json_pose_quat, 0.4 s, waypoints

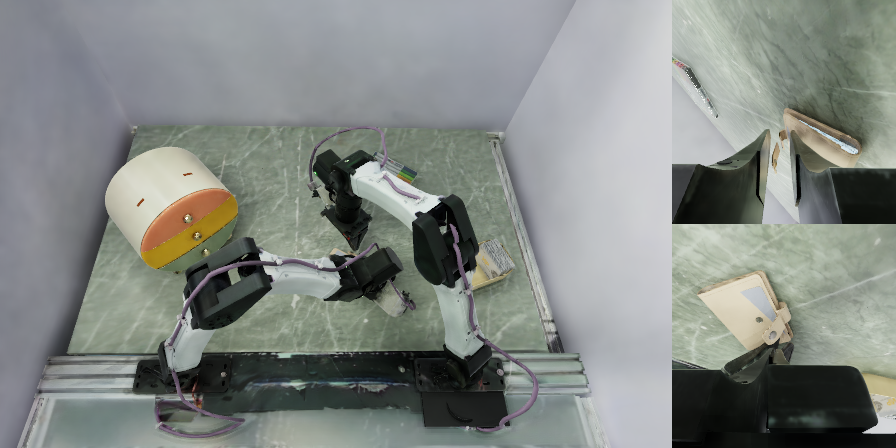R 295 -72 73, -4 3 -100, 64 -77 -5, 0. L 258 -104 32, 50 -38 -78, -61 48 -63, 19. Camera -180 10 948, 52 -4 -85, -1 -100 4
{"right": {"position": [0.295, -0.072, 0.073], "rotation": [0.020, -0.941, -0.339, 0.014], "gripper": 0.000}, "left": {"position": [0.258, -0.104, 0.032], "rotation": [0.148, -0.413, 0.848, -0.297], "gripper": 0.019}}

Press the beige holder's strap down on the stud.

{"right": {"position": [0.293, -0.071, 0.068], "rotation": [0.011, -0.942, -0.334, 0.014]}, "left": {"position": [0.256, -0.096, 0.021], "rotation": [0.141, -0.419, 0.854, -0.274], "gripper": 0.020}}
